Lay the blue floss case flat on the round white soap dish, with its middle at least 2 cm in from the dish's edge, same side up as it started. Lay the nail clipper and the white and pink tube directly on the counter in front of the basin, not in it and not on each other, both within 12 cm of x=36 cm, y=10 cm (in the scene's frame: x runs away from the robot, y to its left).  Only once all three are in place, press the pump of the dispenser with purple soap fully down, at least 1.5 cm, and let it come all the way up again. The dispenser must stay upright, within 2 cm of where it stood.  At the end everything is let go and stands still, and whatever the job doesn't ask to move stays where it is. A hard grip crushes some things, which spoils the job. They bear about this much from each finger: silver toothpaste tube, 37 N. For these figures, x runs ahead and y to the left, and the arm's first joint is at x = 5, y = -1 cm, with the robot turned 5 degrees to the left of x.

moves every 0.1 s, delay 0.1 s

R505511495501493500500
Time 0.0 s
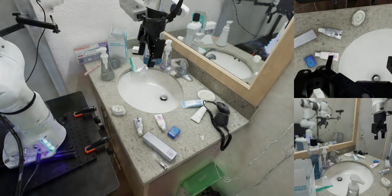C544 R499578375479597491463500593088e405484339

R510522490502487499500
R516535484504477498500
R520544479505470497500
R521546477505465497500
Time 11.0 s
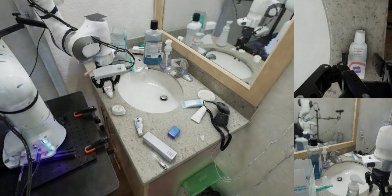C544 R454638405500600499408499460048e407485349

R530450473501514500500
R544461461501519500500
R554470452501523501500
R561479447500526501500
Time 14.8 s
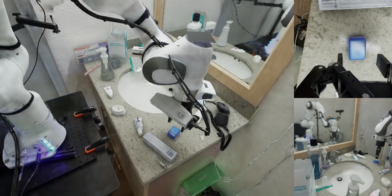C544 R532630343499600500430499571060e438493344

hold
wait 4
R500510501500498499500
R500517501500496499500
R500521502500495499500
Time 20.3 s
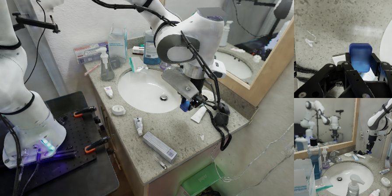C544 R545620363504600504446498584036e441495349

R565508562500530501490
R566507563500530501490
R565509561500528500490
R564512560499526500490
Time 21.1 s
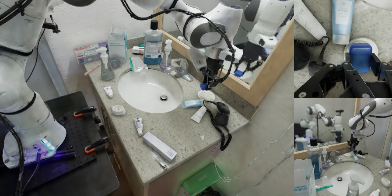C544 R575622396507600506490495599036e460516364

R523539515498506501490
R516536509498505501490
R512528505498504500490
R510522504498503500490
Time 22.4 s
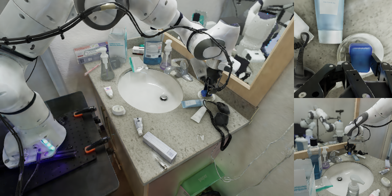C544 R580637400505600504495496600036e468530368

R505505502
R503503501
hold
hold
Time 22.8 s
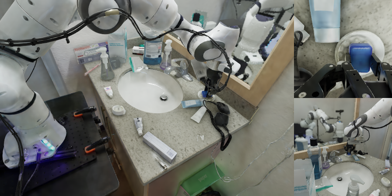C544 R582639401506600504497496600036e469532369

R499498499
R499498498
R498499498
R498499498
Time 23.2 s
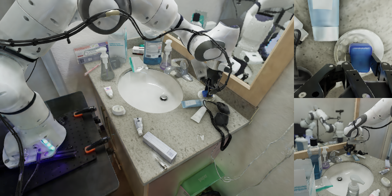C544 R582639402506600504497496600036e469532369

R498499498
R498499498
R498499498
R498500498
R498500499
R498500499
R498499499500499500517
R498498499500500500517
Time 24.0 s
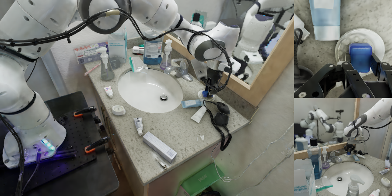C544 R582639401507600503497497600036e469532369

R498497499500500500517
R497496500500500500510
R497483499
R497470499
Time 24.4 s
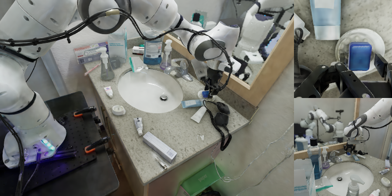C544 R582638401507600503497497600053e469532369

R491462491500502501500
R484460483500505502500
R470467466500509503500
R459474452500512503500
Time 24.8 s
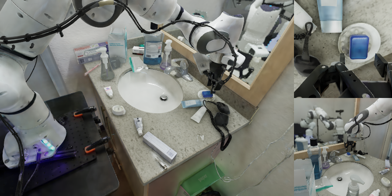C544 R582629399508600503499497600053e466526368

R447484439500516503500
R441490433501519502500
R437495431501521502500
R435497431502523502500
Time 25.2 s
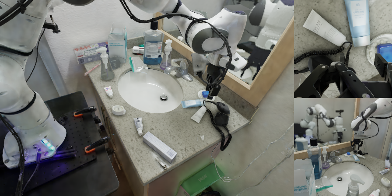C544 R572624381505600500516499599053e459514363

R435497433502524501500
R436497434502525500500
R437496436502525500500
R439496436502525500500
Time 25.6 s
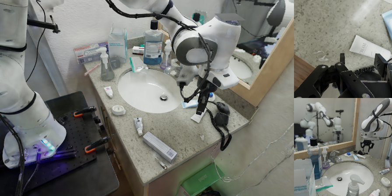C544 R558624361503600499537500593053e450503357

R440495437502524500500
R442495437502524499500
R444495437502523499495
R446495437502522499495
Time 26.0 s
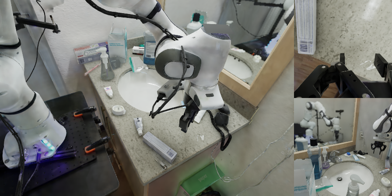C544 R539625337500600499562501578053e439495348

R452497443502519499500
R457500448502517498500
R466504459501513498500
R473507467501510498500
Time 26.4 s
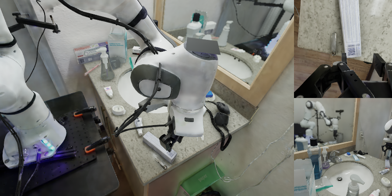C544 R524625318498600499577502564048e432490341

R483510477501507498500
R489511484500505497500
R496507491500503497500
R501504496500502497500
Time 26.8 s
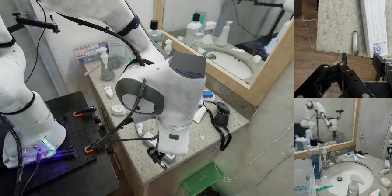C544 R517629311498600500581502558048e430490338

R504500498501501497500
R506499498
R506498498
R505498498
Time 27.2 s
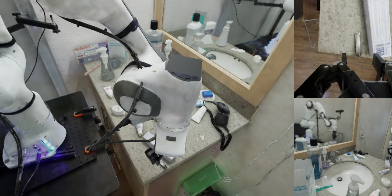C544 R516630310498600499581502558048e430490338

R504499499
R503499500
R502500501
R501500502
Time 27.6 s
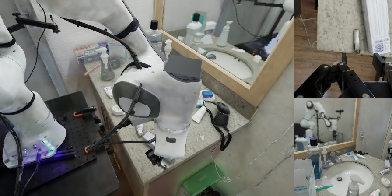C544 R517629309500600500583500556048e430490338

hold
hold
hold
hold
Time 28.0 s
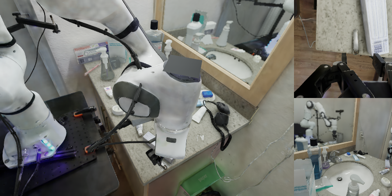C544 R517629310501600500582499557048e430490338

hold
R500504500500497500476
R500508501500494500476
R499515501499493501480
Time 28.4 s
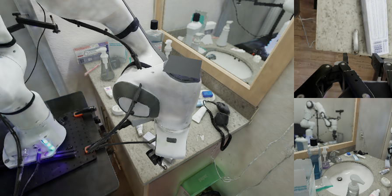C544 R517629310501600501581499559039e430490338

R500521500499493501490
R500520498499496501500
R501521497
R501519497
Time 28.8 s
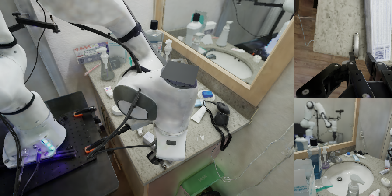C544 R517633311501600501577499563024e433491339

R502518497
R502515497
R502514497
R503513497
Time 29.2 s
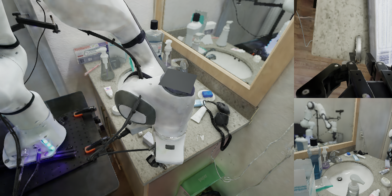C544 R516638311501600501577499564024e436492340

R503513498
R503511498
R503510498
R504508497
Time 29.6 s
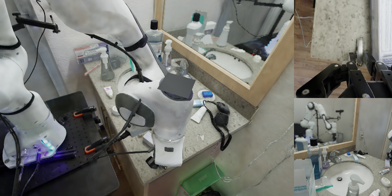C544 R516640311501600501577499564024e438493340

R504506497
R504504497
R504503498
R504503498
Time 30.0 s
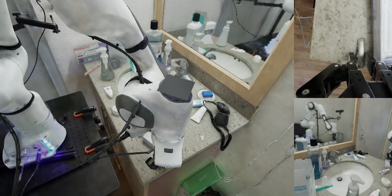C544 R516641311500600501577499564024e439494340

R504503498
R504502498
R503502499
R502501499
hold
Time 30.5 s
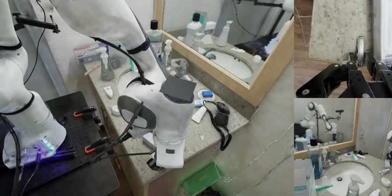C544 R517642310500600500577500564024e440495341

hold
hold
hold
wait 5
R499499501500500500476
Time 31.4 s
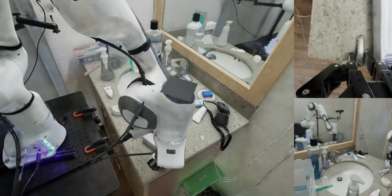C544 R517642310500600500577500564024e441495341

R499500501500500500476
R499500501500500500480
R499500501500500500490
R499499501500500500490
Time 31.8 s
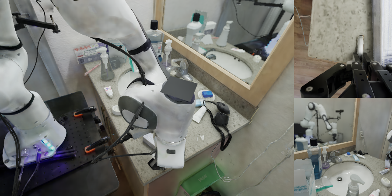C544 R517642310500600500577500564011e440495341

R499499501500500500490
R499489501
R499479501
R496466505500498500490
R492457508500497501490
R482457522500494501490
R471461535500491501490
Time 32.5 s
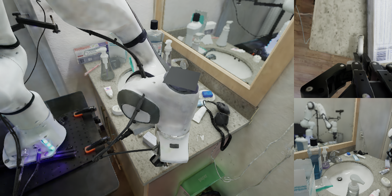C544 R518635311501600500574500567010e435492339

R458473552500485501490
R448482565501480501490
R443490572501476500490
R441495576501473500490
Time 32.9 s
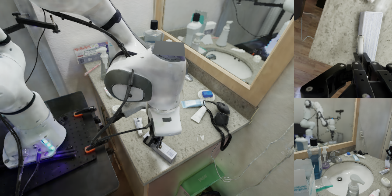C544 R510627325500600499561500579010e421487336

R442497575500471500490
R444498574500469499490
R446498573500469498490
R447499572501468498490
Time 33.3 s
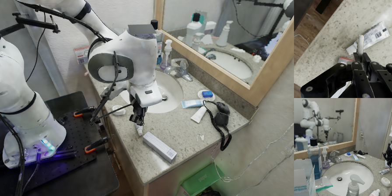C544 R494627348498600500534501594010e408485333

R448500571501469498490
R449501570501469498490
R453505565501473498490
R456509560501477498490
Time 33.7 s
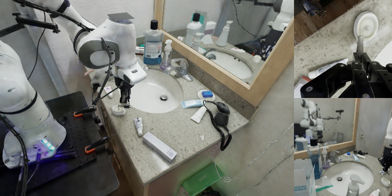C544 R479628370499600500503500600010e402484332

R464517549501484498490
R471524540501490499490
R482530525501496500490
R490534515
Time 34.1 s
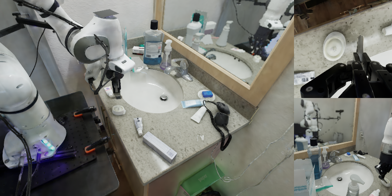C544 R469631385500600501484499599010e403484335

R496531507
R498528504
R499522503
R500517503
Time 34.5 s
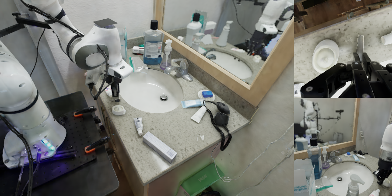C544 R467639387500600501484499599010e409485342

R501512504
R502507504
R502505504
R502503504
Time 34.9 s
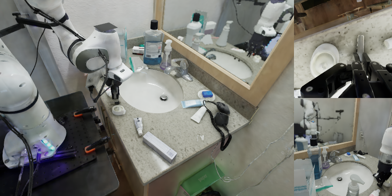C544 R467642387500600501485499599010e412485345

R502503504
R502503504
R502503503
R502502502
R502501500
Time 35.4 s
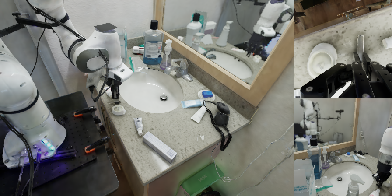C544 R467642388500600501485499599010e413485346

hold
R500501498
R499501498
R499501498
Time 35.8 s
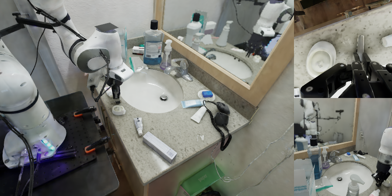C544 R467642388500600501485499599010e414485346

R499501499
R499501499
R499501499
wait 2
R499500499499500500523
R499499499499500500523
R499498499499500500522
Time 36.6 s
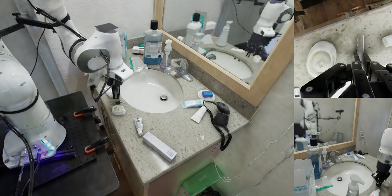C544 R467642388500600501485499599016e414485346

R499495500500500500512
R501481501
R501468501
R506453508
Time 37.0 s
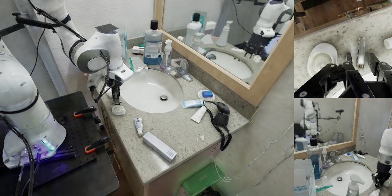C544 R467643388499600500485500599033e413485346

R511442514
R522436526
R530436536
R537441546
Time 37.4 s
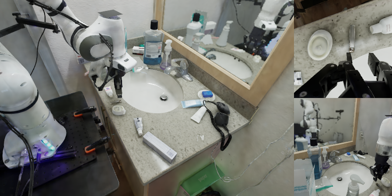C544 R471630392499600501484499599033e407484339

R541447553
R543453558
R545458560498502500500
R546462561497502501495
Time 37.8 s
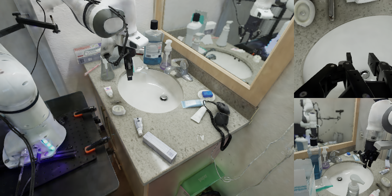C544 R483615406501600503482497598033e407484340

R547463562497503501495
R548463562497503501490
R549462562497503501494
R549461563498503502489
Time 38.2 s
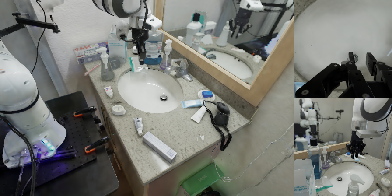C544 R497604423502600502481498598024e415486351

R549461563498504502494
R550463564498503502488
R551466565498503501493
R551474564498503501488
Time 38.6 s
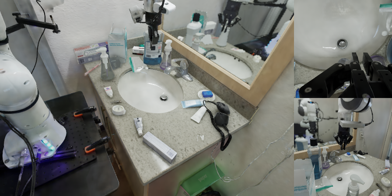C544 R511595440501600502482498598012e424492363

R550480563498503501494
R545488556498504502493
R541493551499504502500
R535495541499504501500
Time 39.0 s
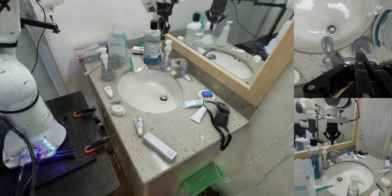C544 R524591456501600501481500598001e435502376

R530495534500504501500
R524492526500505501500
R519490520500505502500
R513488513501505502500
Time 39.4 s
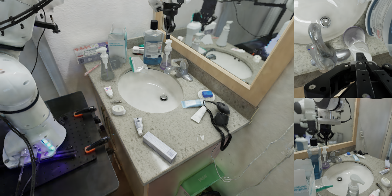C544 R532594466501600499480501598000e442512385

R509486507501505501500
R505486503501505501500
R502485500501505501500
R501485499501505502500
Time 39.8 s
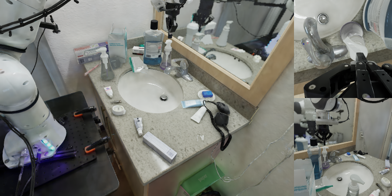C544 R535594468501600500480501598000e445517387

R500486499501505502500
R501488499501504501500
R501492499
R499497499
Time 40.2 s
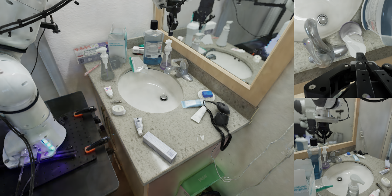C544 R535591468500600501484499599000e446517387

hold
hold
hold
hold
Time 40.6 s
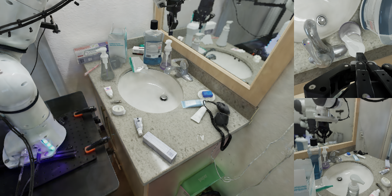C544 R535590469500600501485499599000e446517387

R500500498
R500500498
R500500498
R500500498
R500500498
R500500498
R500508499
R499515501
R499518501
R501519503
